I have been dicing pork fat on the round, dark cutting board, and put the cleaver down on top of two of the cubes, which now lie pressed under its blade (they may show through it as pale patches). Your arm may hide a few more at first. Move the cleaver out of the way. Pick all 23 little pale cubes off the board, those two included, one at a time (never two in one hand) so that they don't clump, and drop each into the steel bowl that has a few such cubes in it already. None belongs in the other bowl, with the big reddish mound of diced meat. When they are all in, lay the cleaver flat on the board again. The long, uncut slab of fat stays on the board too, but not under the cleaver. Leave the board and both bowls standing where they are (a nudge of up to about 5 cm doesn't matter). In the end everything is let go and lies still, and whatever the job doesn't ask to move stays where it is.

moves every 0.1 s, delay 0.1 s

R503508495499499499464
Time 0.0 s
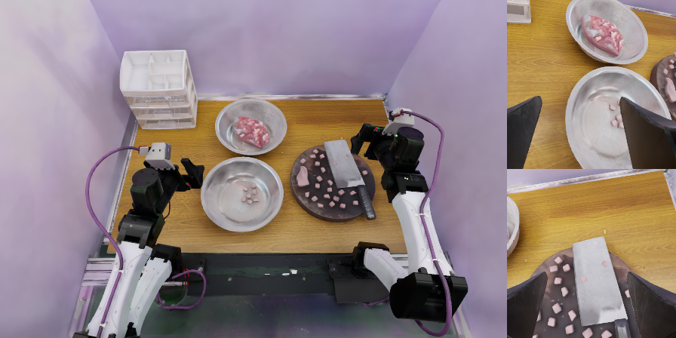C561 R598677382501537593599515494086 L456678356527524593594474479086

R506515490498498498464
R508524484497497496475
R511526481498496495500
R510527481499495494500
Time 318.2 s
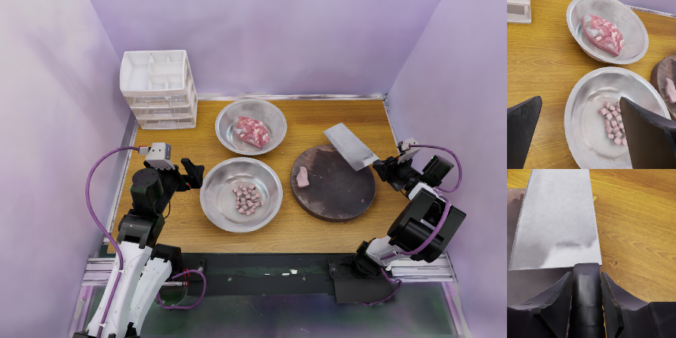C561 R618713381463535586592500540030 L456678356527524593594474479086

R467513461502488506490
R471510471501489506490
R474511478502490506490
R477510484502490506490
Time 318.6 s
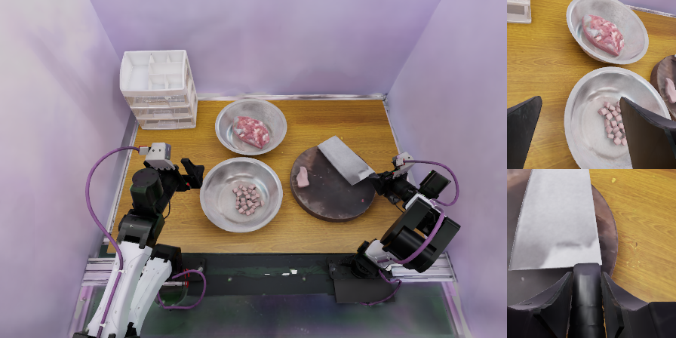C561 R614718372460536584590499543030 L456678356527524593594474479086

R479510486502492507490
R480509490502492508490
R481509492503492508490
R482509493503493508490
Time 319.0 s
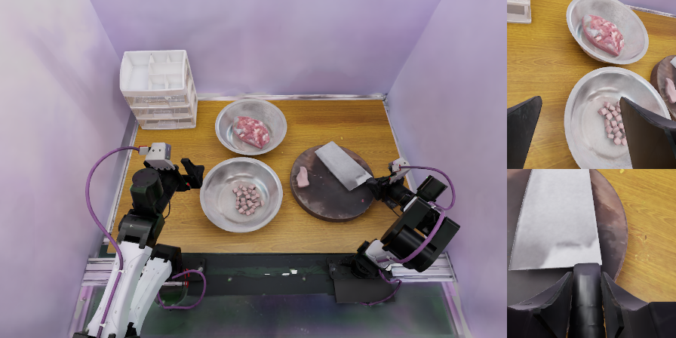C561 R612722369459537583589498545030 L456678356527524593594474479086

R483509493502493508490
R484509493501494507490
R485509494500494507490
R484510493500495507490
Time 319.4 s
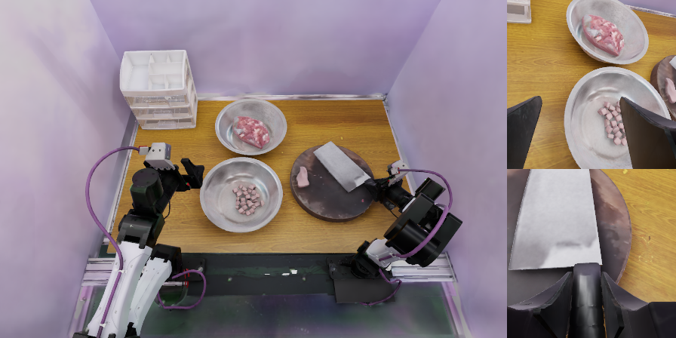C561 R612724369457535583589498546030 L456678356527524593594474479086

R484511493500495507490
R484510492499495507490
R485507493499495508490
R485505493499495508490
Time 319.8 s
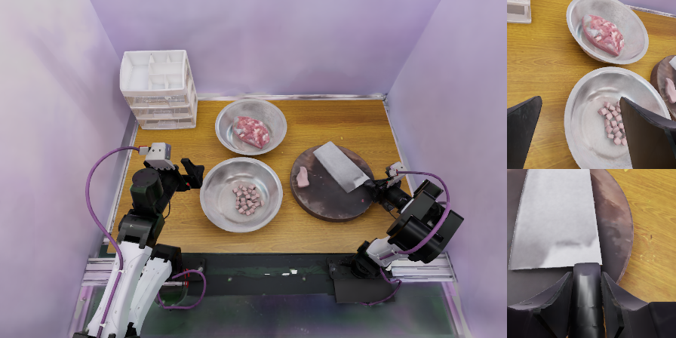C561 R612726369457534584588497547030 L456678356527524593594474479086

R485504493499495508490
R485503492499495507490
R485503492498495507490
R485503492498496507490
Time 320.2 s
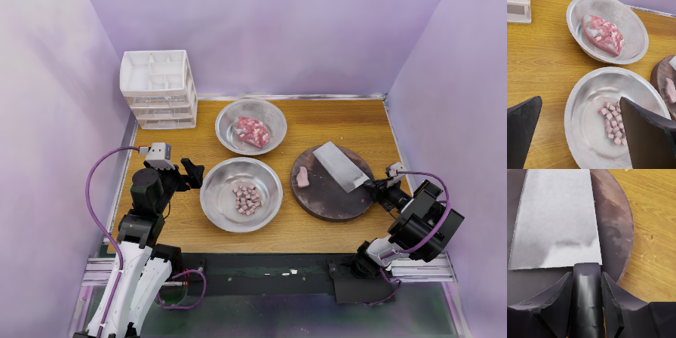C561 R612726369456534583588497547030 L456678356527524593594474479086

R486503493498496507490
R489501495499497506490
R493501496499498505490
R496501498499499503490
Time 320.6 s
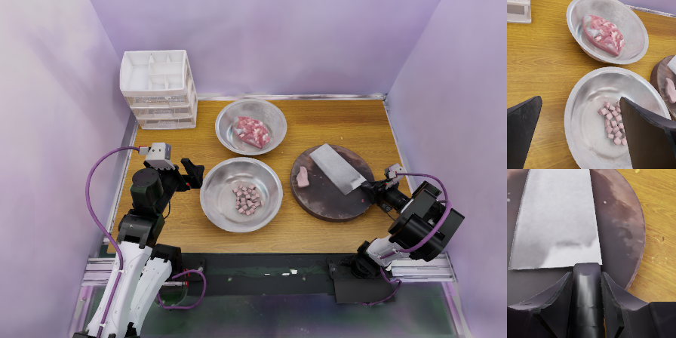C561 R609727368453532582587500550030 L456678356527524593594474479086

R498501499
hold
hold
hold
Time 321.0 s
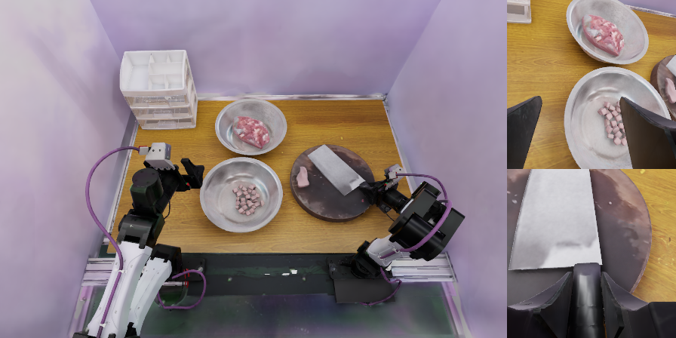C561 R608727368451531581586503551030 L456678356527524593594474479086

R501501500499501500521
R501501500499501500521
R501501500499501500520
R503503500
R504503500498502498500
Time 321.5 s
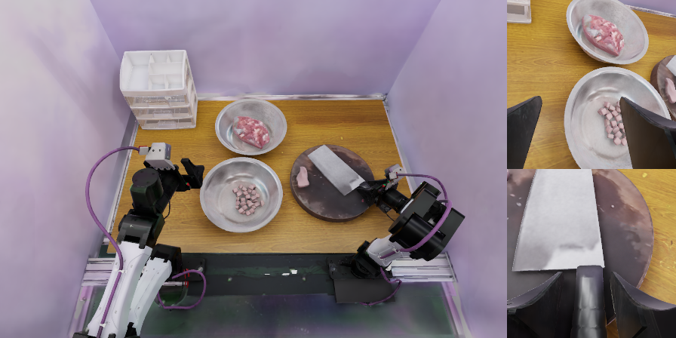C561 R607726368449530581585504552050 L456678356527524593594474479086

R504503500498502498500
R504503500498502498500
R505493499498502498500
R505483497498502498500
R507468495
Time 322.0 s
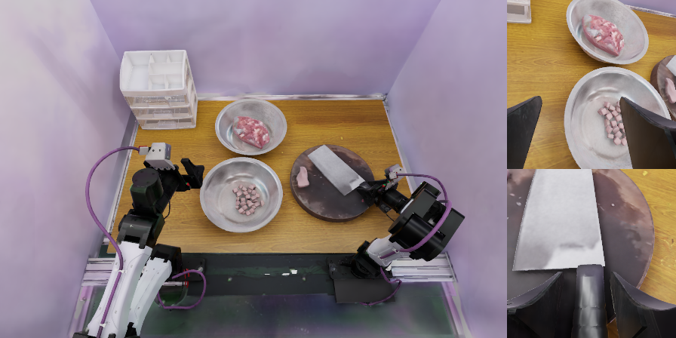C561 R607726367450531581586505551050 L456678356527524593594474479086

R511455495
R512447494
R508446490
R502453488
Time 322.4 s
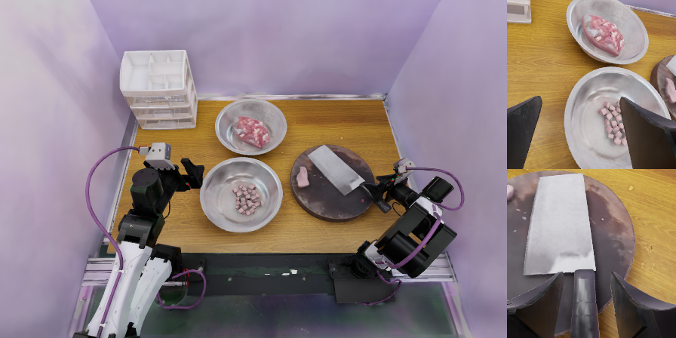C561 R611713366453531582587501549050 L456678356527524593594474479086

R499460488498498503500
R495475491499498503500
R494484494500497503500
R494490497501498502500
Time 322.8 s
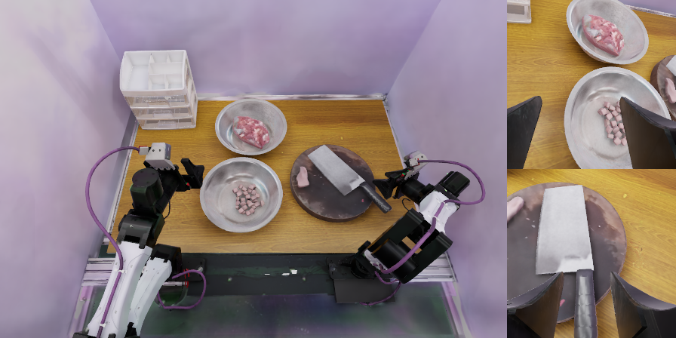C561 R612703364453534582587503549050 L456678356527524593594474479086

R497489499503498501500
R500488502504498499500
R501488502504498499500
R501488502504499499500
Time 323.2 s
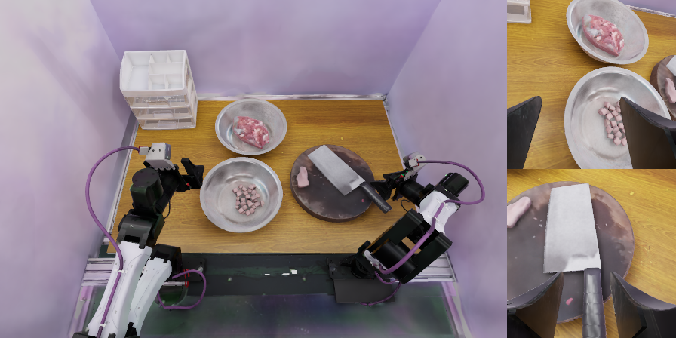C561 R611703363452534581587506549050 L456678356527524593594474479086

R501491502503499499500
R500496501
hold
hold
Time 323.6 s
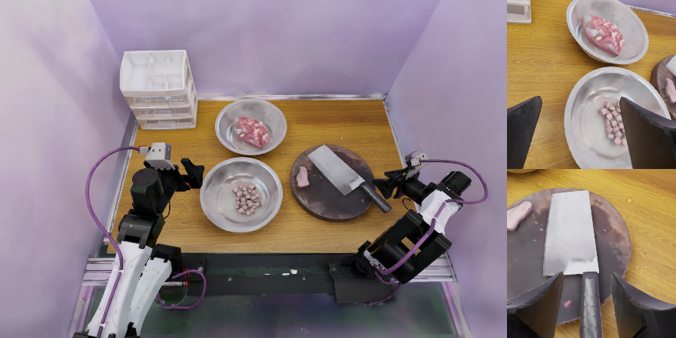C561 R611701363451532581586504550050 L456678356527524593594474479086

hold
hold
hold
hold
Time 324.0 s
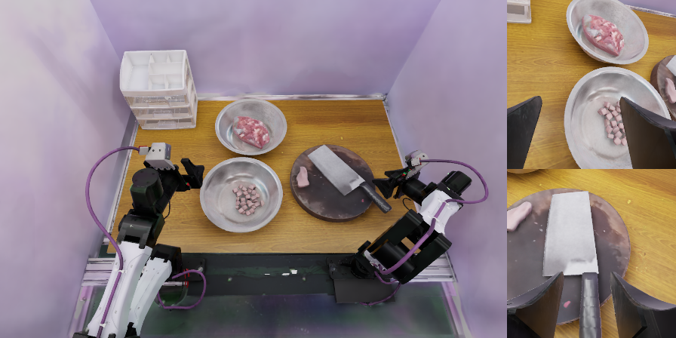C561 R611700363451532581586503551050 L456678356527524593594474479086

hold
hold
hold
hold
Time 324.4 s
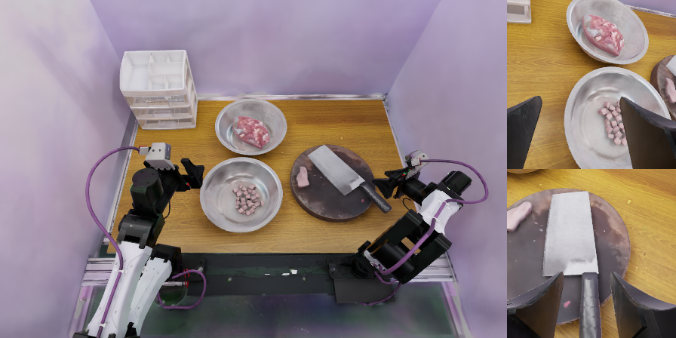C561 R611700363451532581586503551050 L456678356527524593594474479086

hold
hold
hold
hold
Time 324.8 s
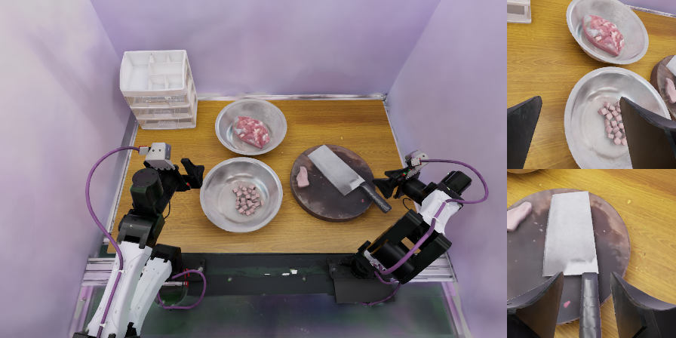C561 R611700363451532581586503551050 L456678356527524593594474479086

done
